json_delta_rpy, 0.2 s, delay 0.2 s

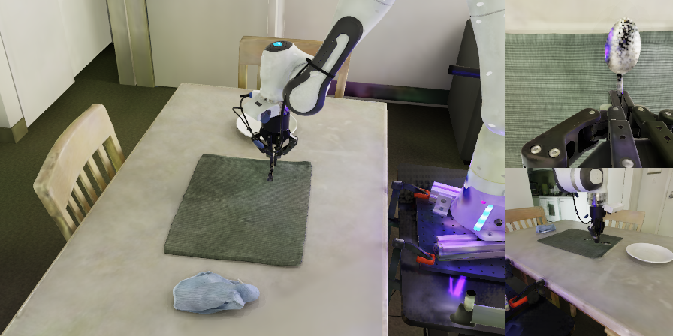R 539 -117 46, 1 -1 -100, -100 -4 -1, 7. Camera 349 1113 892, 16 -80 -57, -98 -21 1

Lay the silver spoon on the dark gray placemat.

{"arm": {"position": {"x": -0.1, "y": -0.2, "z": -1.5}, "rotation": {"roll": 0.0, "pitch": 0.0, "yaw": 0.3}, "grip": 0.00}}
